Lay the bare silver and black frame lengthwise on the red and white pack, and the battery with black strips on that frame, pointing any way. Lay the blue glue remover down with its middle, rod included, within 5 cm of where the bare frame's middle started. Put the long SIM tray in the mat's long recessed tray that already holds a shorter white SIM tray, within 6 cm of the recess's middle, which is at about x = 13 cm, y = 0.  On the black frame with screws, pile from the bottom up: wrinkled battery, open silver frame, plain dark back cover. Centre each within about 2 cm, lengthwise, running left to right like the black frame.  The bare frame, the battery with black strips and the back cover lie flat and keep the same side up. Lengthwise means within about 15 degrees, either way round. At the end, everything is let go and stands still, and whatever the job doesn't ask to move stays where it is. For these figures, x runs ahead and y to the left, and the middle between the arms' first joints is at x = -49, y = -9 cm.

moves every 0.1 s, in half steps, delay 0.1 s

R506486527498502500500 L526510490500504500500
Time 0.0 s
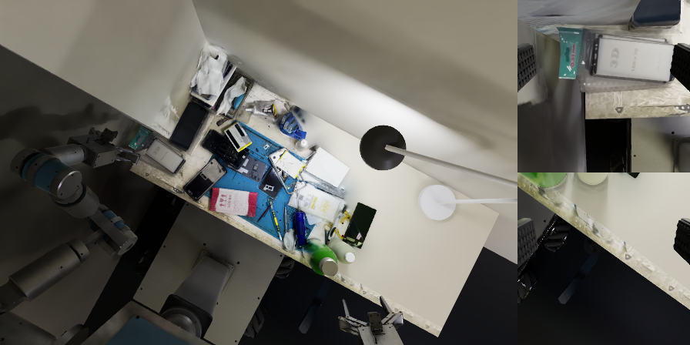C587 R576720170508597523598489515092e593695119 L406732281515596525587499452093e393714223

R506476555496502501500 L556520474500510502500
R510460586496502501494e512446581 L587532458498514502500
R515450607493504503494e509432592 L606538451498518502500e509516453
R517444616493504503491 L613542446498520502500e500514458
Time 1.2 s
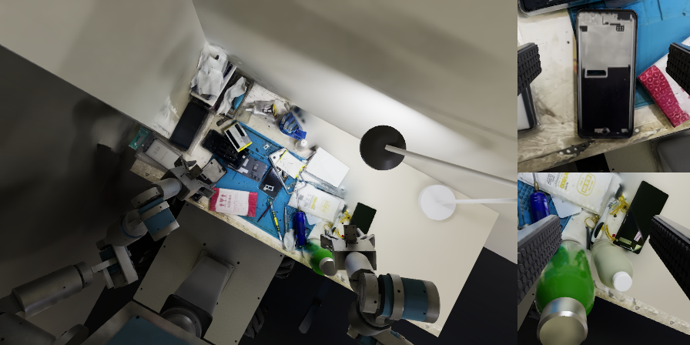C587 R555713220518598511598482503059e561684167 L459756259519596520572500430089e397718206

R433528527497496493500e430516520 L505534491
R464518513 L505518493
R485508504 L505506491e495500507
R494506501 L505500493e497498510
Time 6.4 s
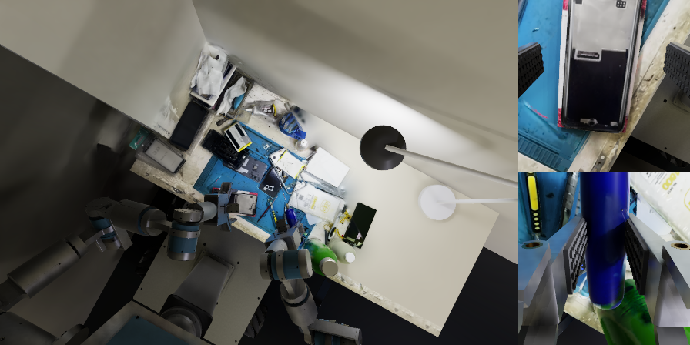C587 R527756220524595518584470545025e543711151 L478753235518598504504503400086e396706231

R384502562500402500490 L377466522511464520500
R386500564500402498490 L378464521511466520500
R386500564502402498490 L380464521513466520500
R384500564502402500490 L379464523514466518500e484500510
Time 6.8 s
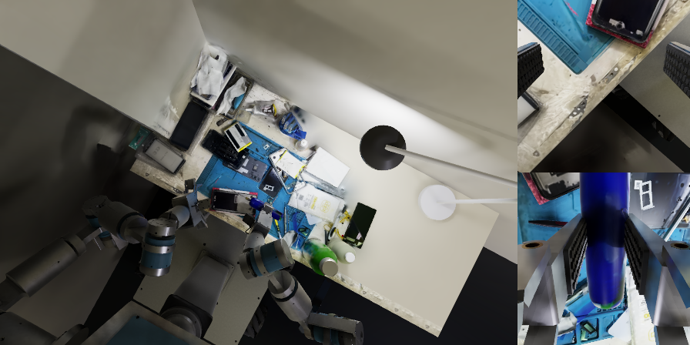C587 R502757234506595530529470591025e542706157 L451746239501599515530514406086e394707232

R384500564500404500490 L382466521516466516500e480500511
R384500564500404500490 L386466522516468516500
R384500562502402500490 L415474514512478512500
R382498562502404500490e428440552 L442484510509484507500
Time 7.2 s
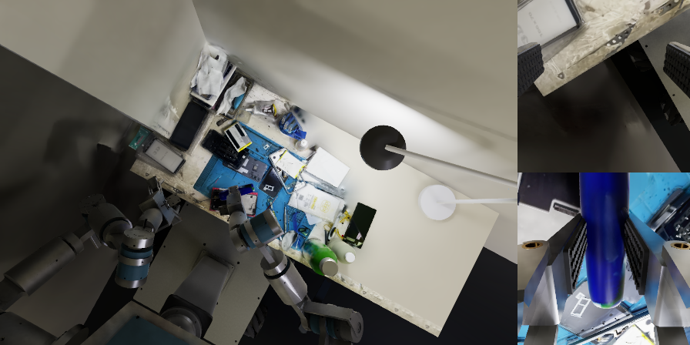C587 R477758247485595526458470585025e536697167 L428739243485596524549528417086e391708233

R404524551500424502490e416454538 L471492506506492503500e490494515
R422552537500442502490 L492498501e491488523
R459556516500472500490
R485542504
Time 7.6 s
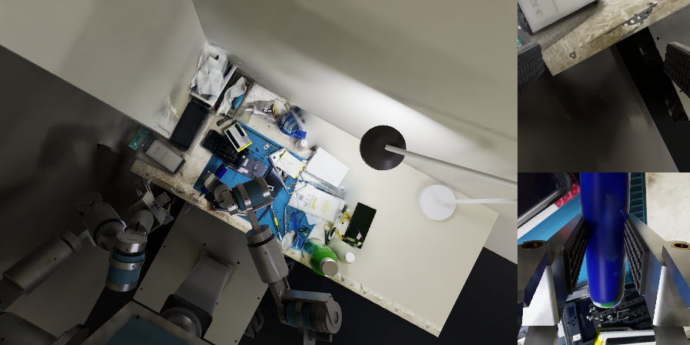C587 R461766255475595517425470559025e524689173 L424738243483595525551530420086e389707234

R493522503500500500520
R491504507500500500520 Le493484523
R493498505500500500516e492496503 Le493484523
hold
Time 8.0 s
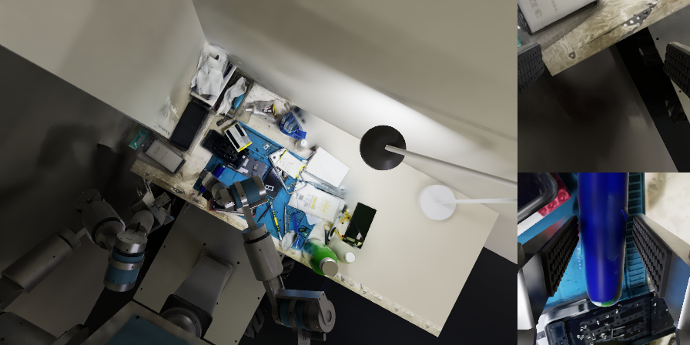C587 R460769256475595517425470559043e521689173 L424738244483595525552530420086e388706236

hold
hold
hold
hold
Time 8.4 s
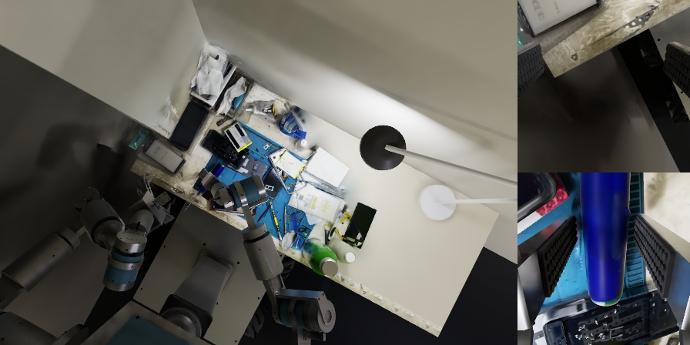C587 R460769256475595517425470559043e521688173 L425738243483595525551530420086e388706237

hold
hold
hold
R502470502500502502500
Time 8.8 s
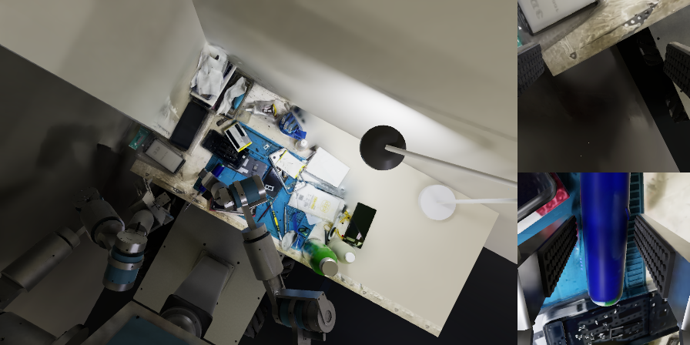C587 R460769256475595517425470559043e522687174 L424738243483595525551530420086e388706237

R501440504500504502500
R520442529497542510507
R539456550491580519507
R550476560488590525511e509514491
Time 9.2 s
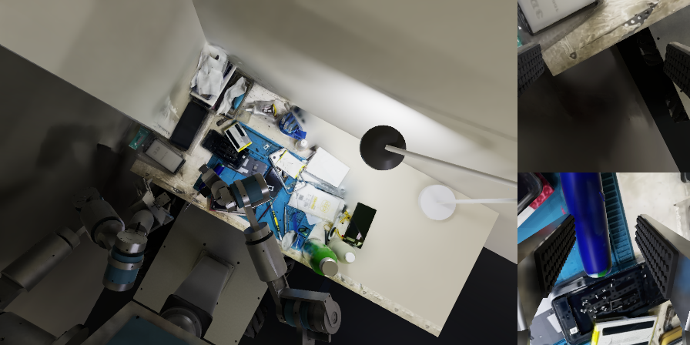C587 R464758261474594522451468581048e524686174 L424738243483595525551530420086e388706237

R547490564490592529508e502520486
R546496561489592533512
R550494562489590535508
R550494562488588539511
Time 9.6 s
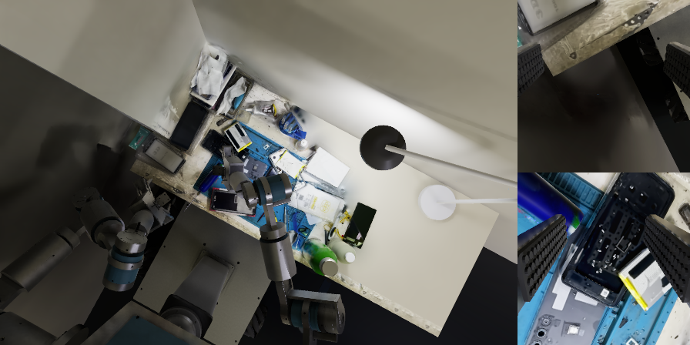C587 R474756275471589534524472593061e526689173 L424738243483595525551530420086e388706237

R550496562488584539508
R550498562488578541512
R548500562490572541508
R533526539494544525506
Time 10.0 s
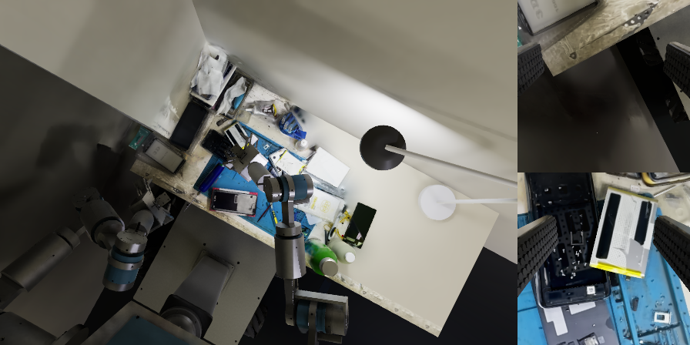C587 R484755288468583545578496562073e528690172 L424738243483595525551530420086e388706237

R514550518498518512500
R503546505499508504500
R500530500
R500514500
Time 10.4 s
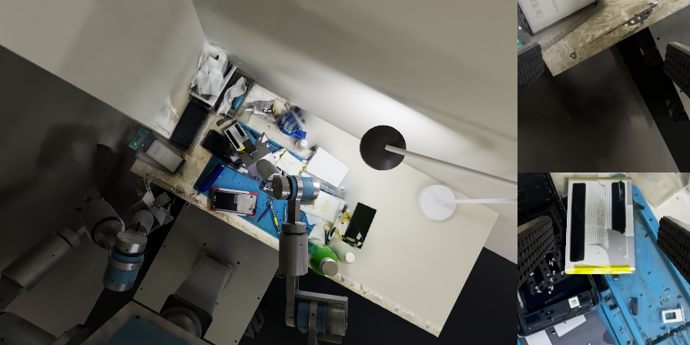C587 R486763290468582547583501555074e528691171 L424738243483595525551530420086e388706237

R500504500
hold
hold
R489512504500498500500
R480524509500496500500
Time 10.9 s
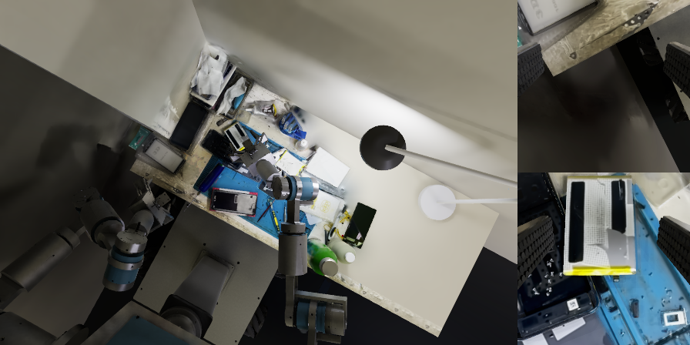C587 R486765291468582547583501556074e527691171 L424738243483595525551530420086e388706237

R485524508
R495522503
R500514500500500500476
R500504500500500500476
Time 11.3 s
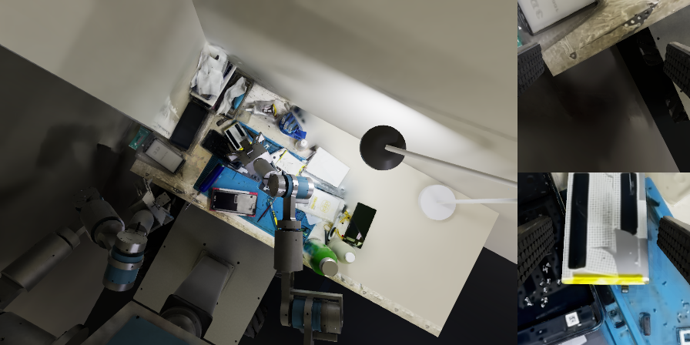C587 R484770291467582546582501557067e524689172 L424738243483595525551530420086e388706237

R498500500500500500484
R500500500500500500490
R500500500500500500490
R500498500500500500490
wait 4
R499472490
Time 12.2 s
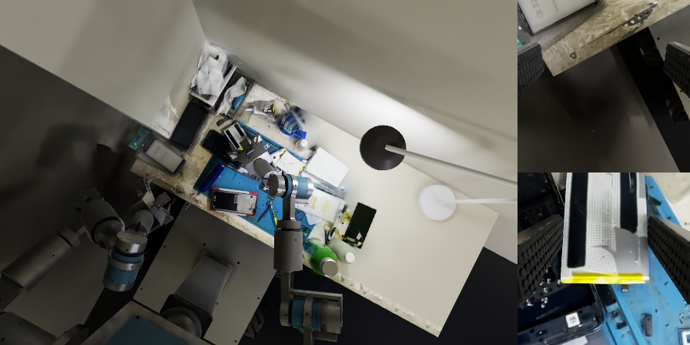C587 R484770291467582547582501557060e525691171 L424738243483595525551530420086e388706237

R499442478
R501458427
R499484383
R500506361
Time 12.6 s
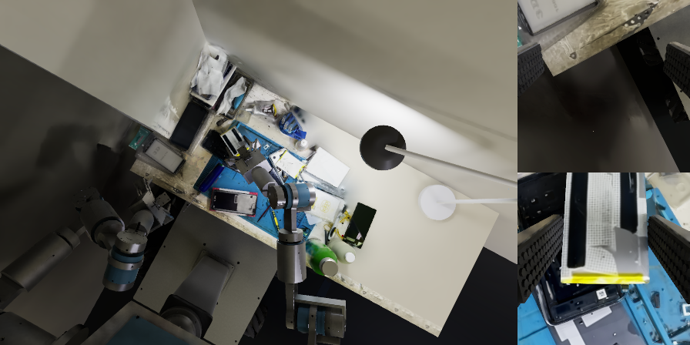C587 R483760278467582547582501557060e530702161 L424738243483595525551530420086e388706237

R500504363498500498490
R500506363
R500504365501500496490e532558406
R499512370e530548405
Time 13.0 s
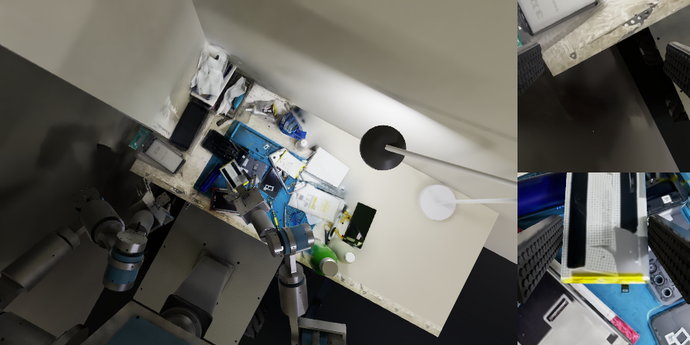C587 R483760250469582548583499556060e535718141 L424738243483595525551530420086e388706237

R498520376
R500534429
R501548480
R500528498500500500517
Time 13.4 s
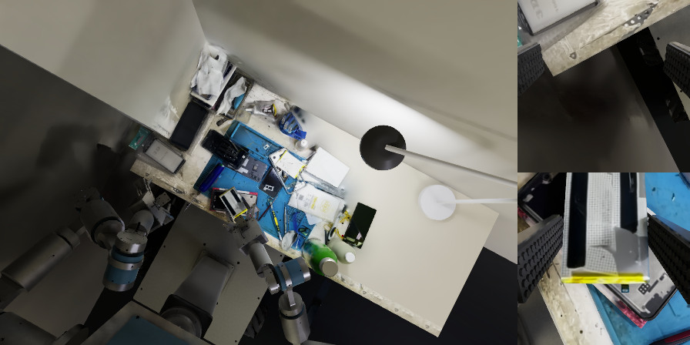C587 R482766234469582547583499556060e538725127 L424738243483595525551530420086e388706237

R500506498500500500517
R500500500500500500513
hold
hold
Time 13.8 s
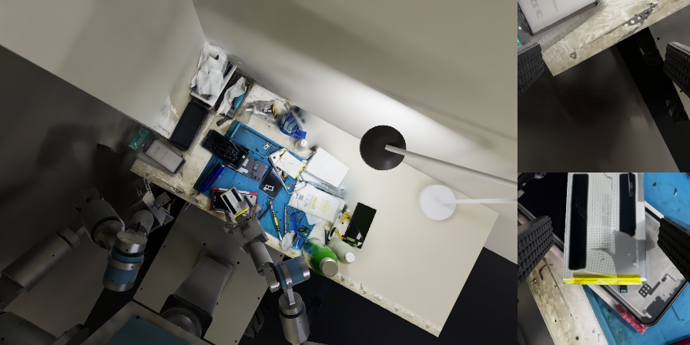C587 R482767234469582547583499556075e539725127 L424738243483595525551530420086e388706237

hold
R508470503498498498500
R515442508
R553446538500492498500
R590468562499484496500
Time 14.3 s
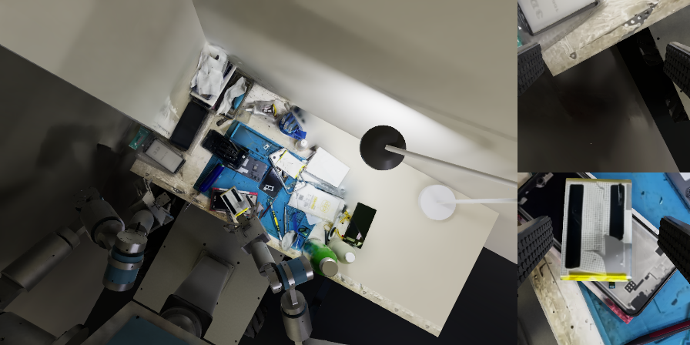C587 R486760236468583545580498560075e542721134 L425738243483595525551530420086e388706237

R613480573497484493500
R611482573497484495500
R611484573497484495500
R611486573499486496500
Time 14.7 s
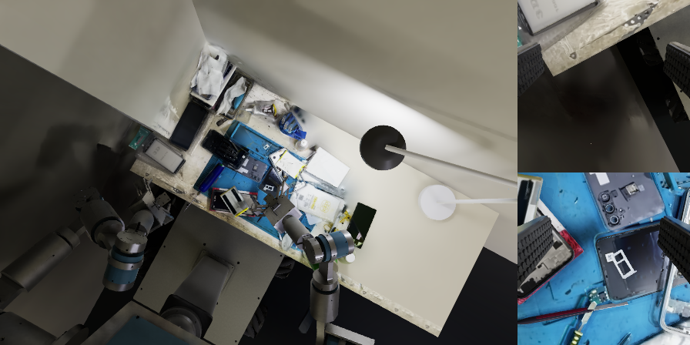C587 R510757252466586539571496570075e553710147 L425738243483595525551530420086e388706237

R609488573499484496500
R609490573499484496500
R572516549498490498500
R537542526
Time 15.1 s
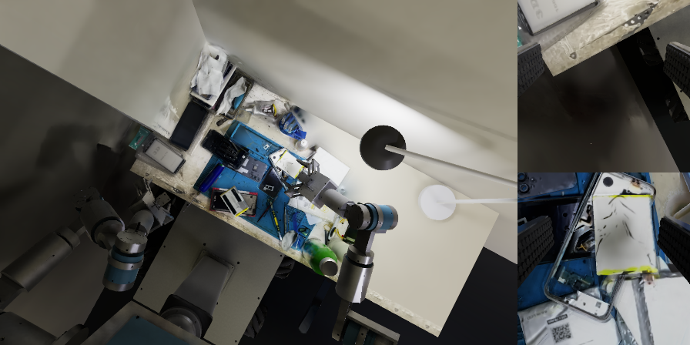C587 R531756265465587535563495577075e559698158 L425738243483595525551530420086e388706237

R513544510
R502532502
R498516500e486508500
R500504500e488504500
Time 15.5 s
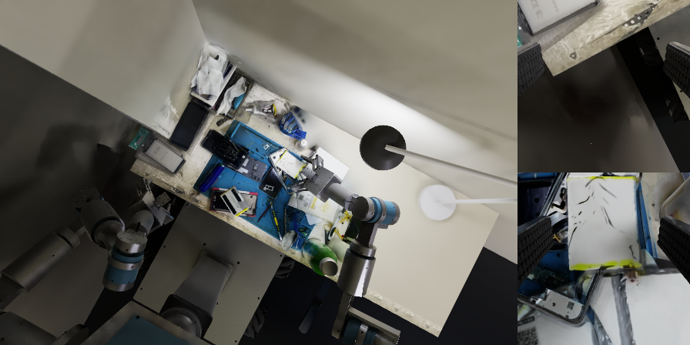C587 R532764266465587534563495578075e558697160 L425738243483595525551530420086e388706237

hold
hold
hold
R495512503500498500500
R491524509
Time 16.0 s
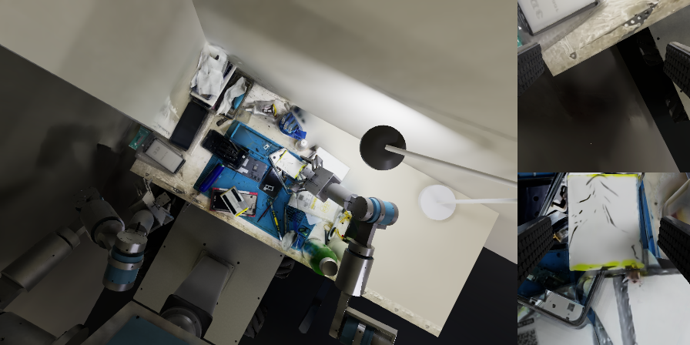C587 R532765266465587533562496578075e556697160 L425738243483595525551530420086e388706237

R491524507
R495520503
R500512500500498500475
R500502500500498500475
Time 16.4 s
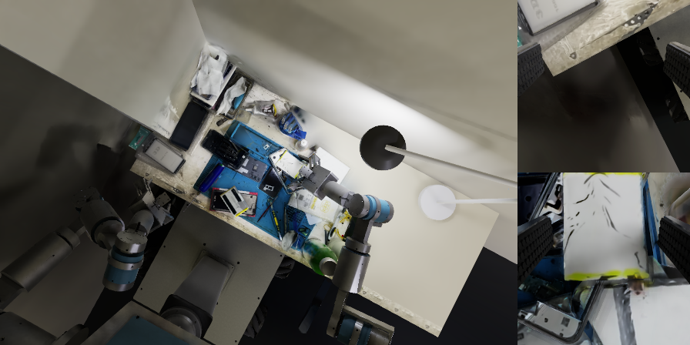C587 R531769267464587533562496579067e555697161 L425738243483595525551530420086e388706237

R500498500500500500483
R500500500500500500489
R500500500500500500489
R500500500500500500489
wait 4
R496472501
R493446503
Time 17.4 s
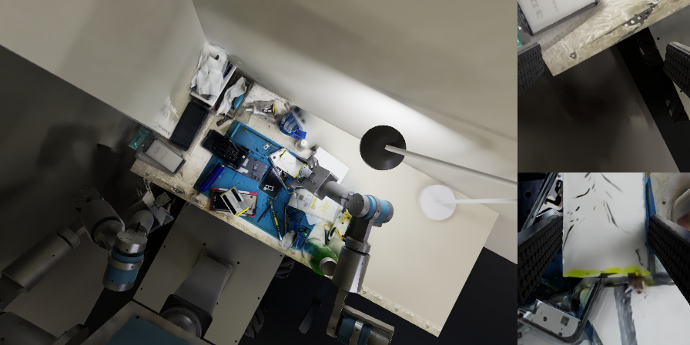C587 R531768267465588532561496579061e554697161 L425738243483595525551530420086e388706237

R452454511
R410468519
R385486524
R383500525
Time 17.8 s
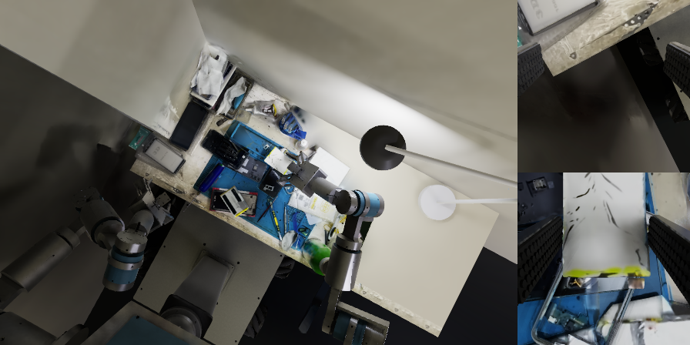C587 R515760271464587533562496579061e548695165 L425738243483595525551530420086e388706237

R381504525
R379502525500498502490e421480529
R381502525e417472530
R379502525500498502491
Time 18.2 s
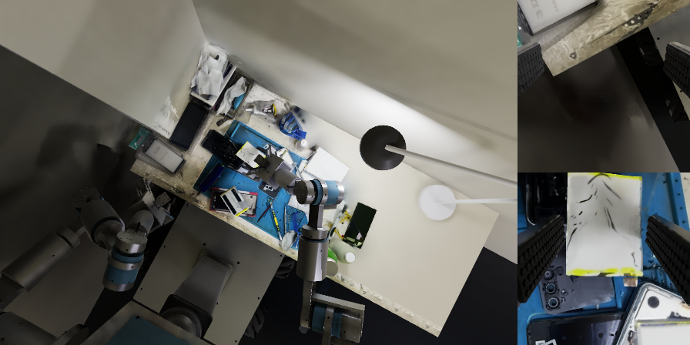C587 R490761276463587532561496579048e534691170 L425738243483595525551530420086e388706237

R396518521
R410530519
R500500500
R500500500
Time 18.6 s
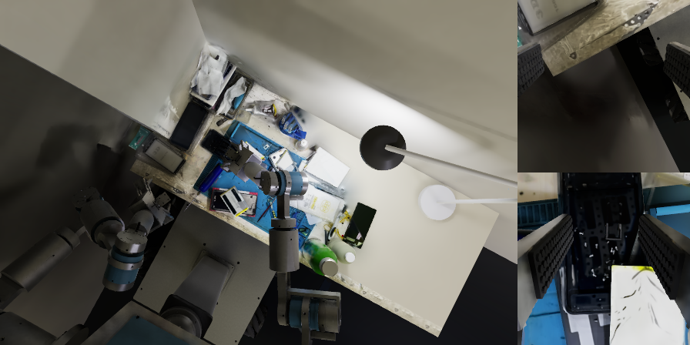C587 R475763278462587532560497580048e523686174 L425738243483595525551530420086e388706237

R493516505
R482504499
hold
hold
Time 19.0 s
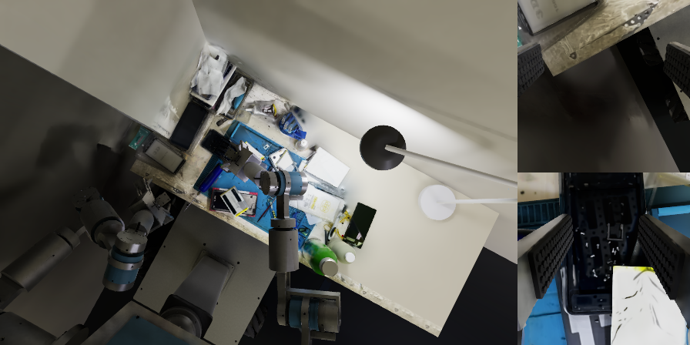C587 R475765279463587532561497579049e523686174 L425738243483595525551530420086e388706237

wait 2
R506478499
R512456498502502502500
R550456489505504505515
R586468480507504509515
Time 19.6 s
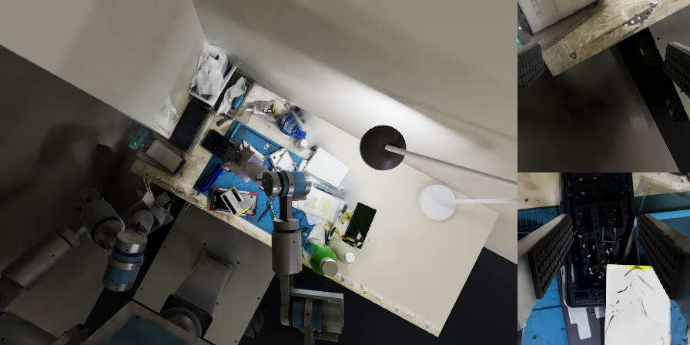C587 R479757279462586535561496579053e528690171 L425738243483595525551530420086e388706237

R598496478508506511521
R594512479508506511513
R555534484503504507509
R517542494
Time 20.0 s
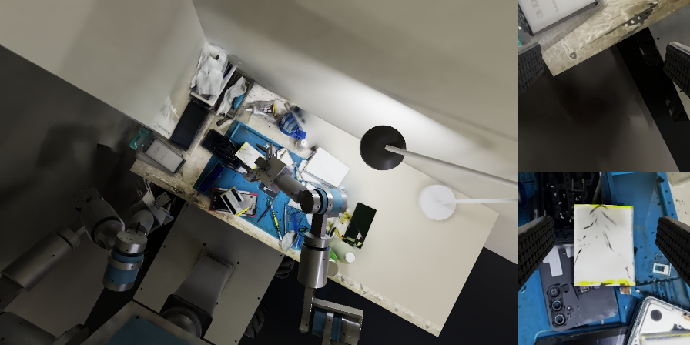C587 R497759275457581540565497576073e538700163 L425738243483595525551530420086e388706237

R498536498
R500528500
R500512502
R500502500
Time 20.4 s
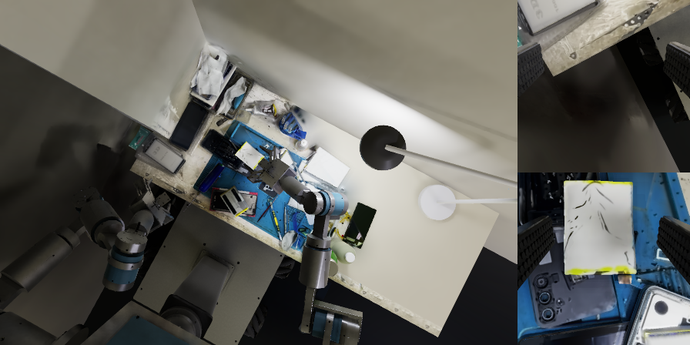C587 R497765275457581540565497576074e538702162 L425738243483595525551530420086e388706237

hold
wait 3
R492514501
R486528502498498502500
R490528501
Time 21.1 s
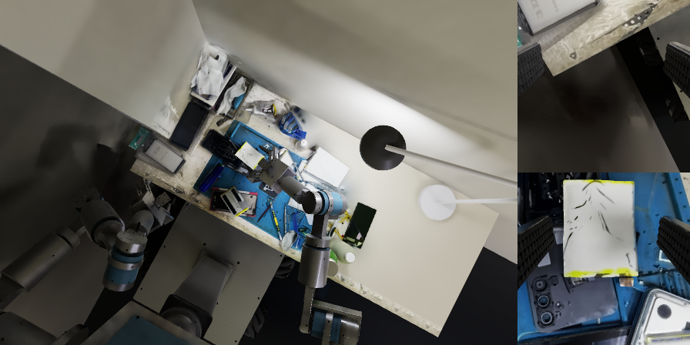C587 R495768275456581539564498577074e538702162 L425738243483595525551530420086e388706237

R498520502
R498512500500500500476
R500504500500500500476
R500500500500500500484
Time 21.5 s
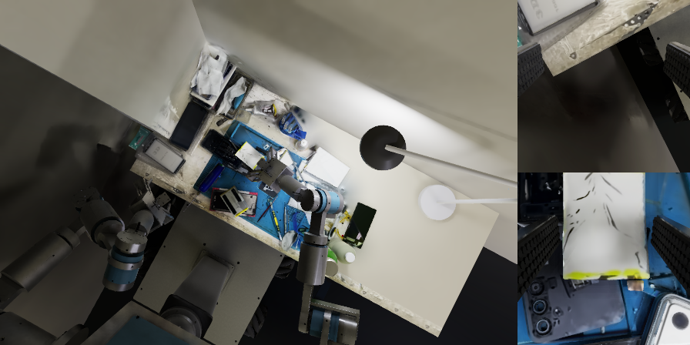C587 R495770275456581539564498577061e537701162 L425738243483595525551530420086e388706237

R500500500500500500489
R500500500500500500489
R500500500500500500489
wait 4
R498468502
R493436503
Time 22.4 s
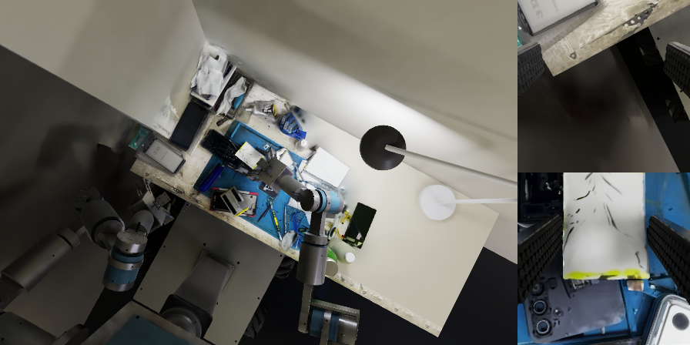C587 R495769275456581538564498577061e535700164 L425738243483595525551530420086e388706237

R446446520501496494490
R402470534499492490490
R384500536499490490490
R392522537499492490490
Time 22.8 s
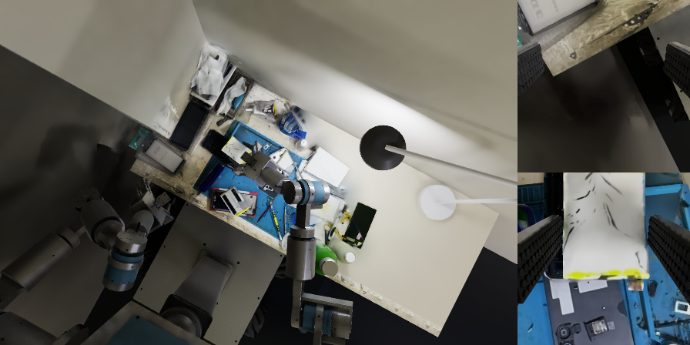C587 R479761281459583537561495579061e528692170 L425738243483595525551530420086e388706237

R436536521499496494490
R479536507
R502526500500500500514
R502506500500500500514
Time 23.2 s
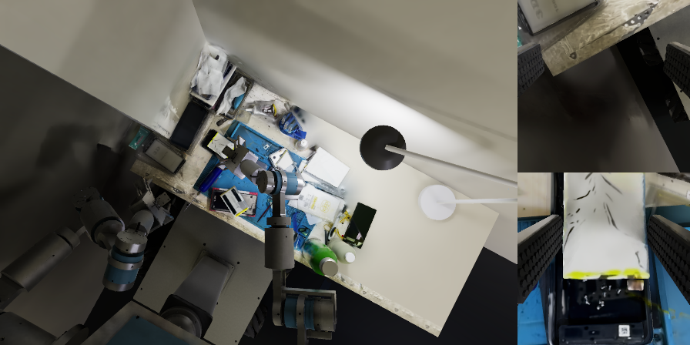C587 R471769283461585535559494580063e519684175 L425738243483595525551530420086e388706237

R500498500500500500512
hold
hold
hold
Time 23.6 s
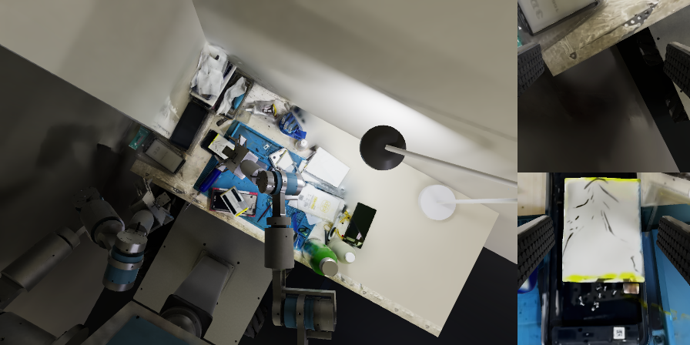C587 R471769283461585535559494580073e521685174 L425738243483595525551530420086e388706237

hold
R504470499
R511438496500502500500
R560450478494514497500
R605472461489522494500
R628492452487524492507
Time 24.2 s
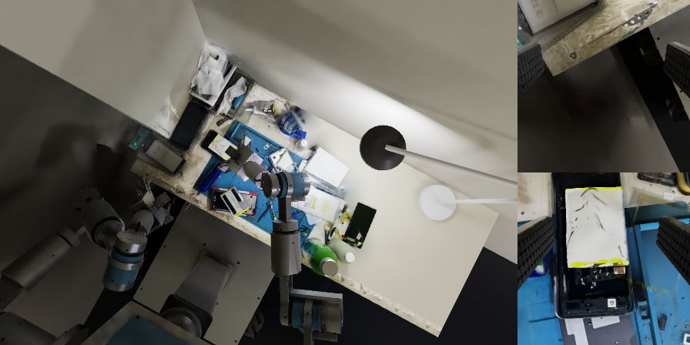C587 R482758279465587535566496575073e528690171 L425738243483595525551530420086e388706237

R628494452489526494507
R628498452489528494509
R628498452489528494505
R628500454490530497507
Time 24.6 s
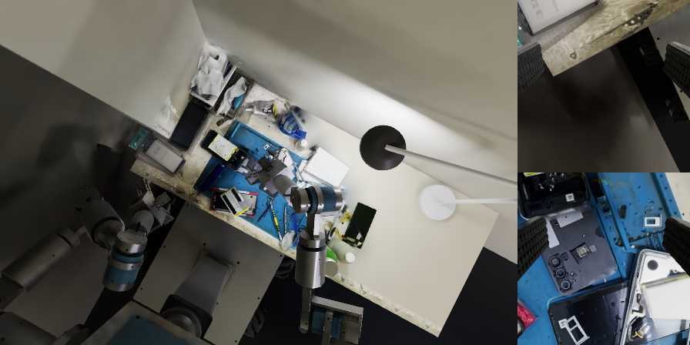C587 R508757269476591534580499560082e540697165 L425738243483595525551530420086e388706237

R628502454492530497505
R586528466494520497500
R545552482496510497500
R517548492
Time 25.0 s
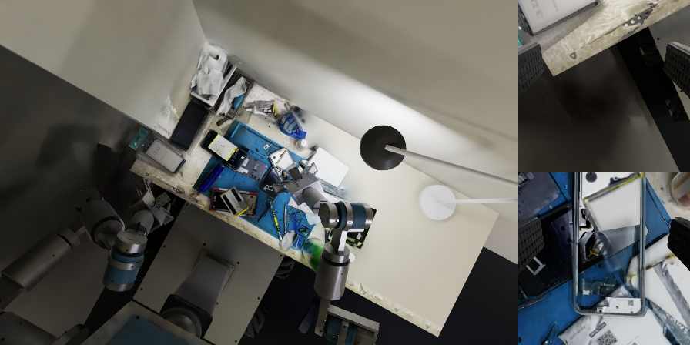C587 R526761262482593534588500547086e547702159 L425738243483595525551530420086e388706237

R505534497e485514490
R500516498e484510496
R498504500
hold
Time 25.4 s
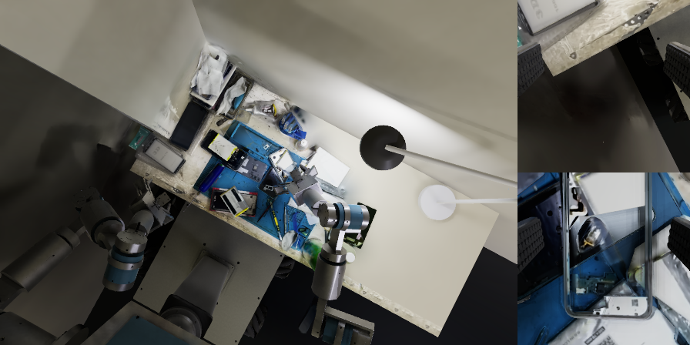C587 R528766261483593533589500546086e546704158 L425738243483595525551530420086e388706237

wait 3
R497512504500498500500
R497524506500494500500
R497524504
R500518502
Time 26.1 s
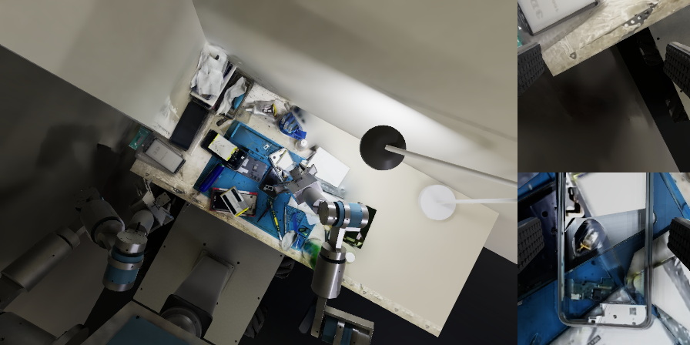C587 R528770263482593533588500548086e546704158 L425738243483595525551530420086e388706237

R500510500500500500476
R500504500500500500476
R500500500500500500483
R500500500500500500491
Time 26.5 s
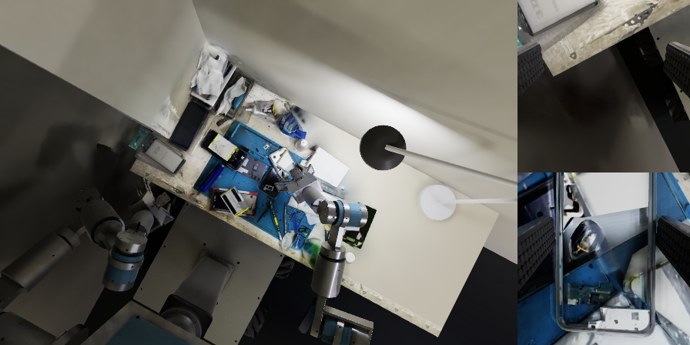C587 R528771263482593533588500548072e546704158 L425738243483595525551530420086e388706237

R498500500500500500491
R500500500500500500491
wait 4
R498474500
R498448500
R461444515504492501490
R424450525506484499490
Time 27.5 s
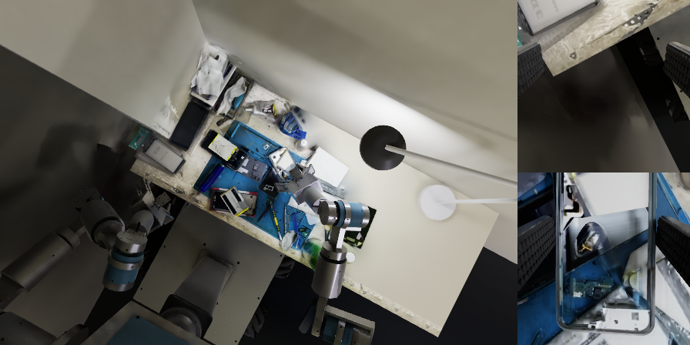C587 R525763264482593533587499550072e544702160 L425738243483595525551530420086e388706237

R398472532506480499490
R390494536506478499490
R384502536506478499490
R383498537508478501490
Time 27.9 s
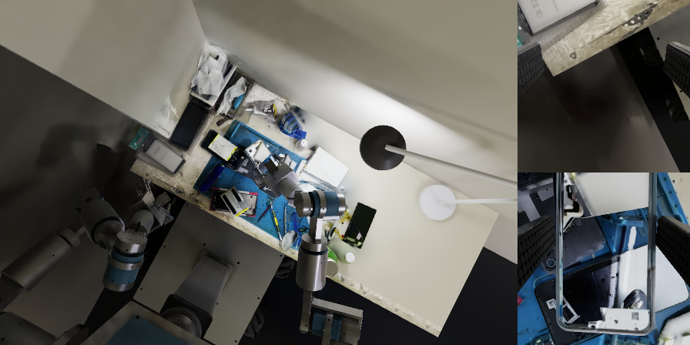C587 R502760271477591534578496563072e535697166 L425738243483595525551530420086e388706237

R384498536508476501490
R386498536508478501490
R396510533506480501490
R409522529504482501490
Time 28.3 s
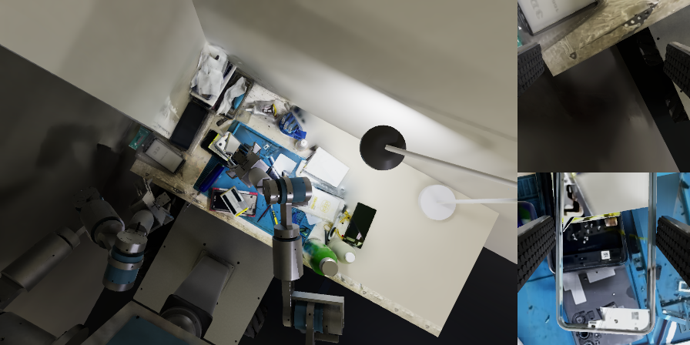C587 R479762278471589534566493575072e524691171 L425738243483595525551530420086e388706237

R449528515504492501490
R483532504
R498522500500500500517
R500506500500500500517
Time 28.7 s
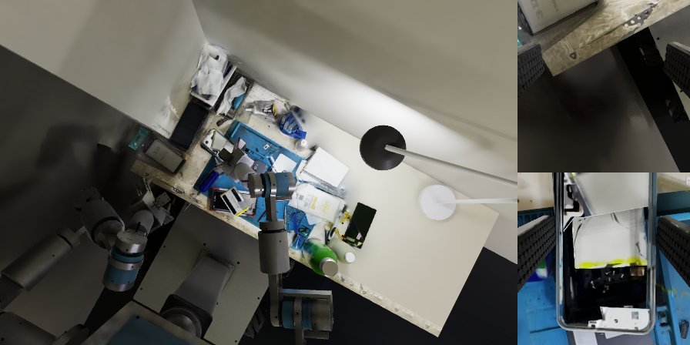C587 R473768280469589534563492577074e518687173 L425738243483595525551530420086e388706237

R500498500500500500514
hold
hold
hold
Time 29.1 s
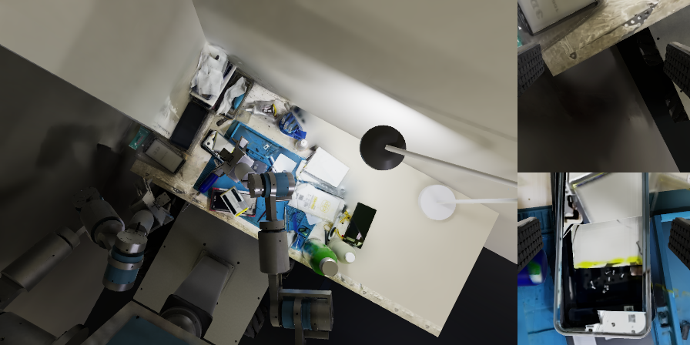C587 R472767280469589535563492577087e519686173 L425738243483595525551530420086e388706237

R514474490494508501500
R523446481488516500500
R562458452472544498484
R594480423458570496484
R608490413458580494475
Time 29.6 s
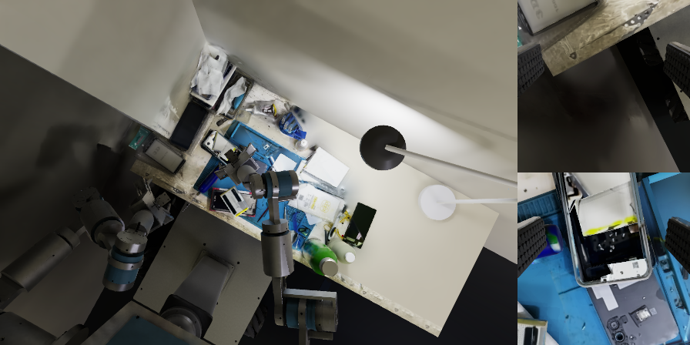C587 R484760270479595524585505552071e522686174 L425738243483595525551530420086e388706237

R606492412461584492486
R606494412466586487478
R606494414470588483487
R571522442482560487489
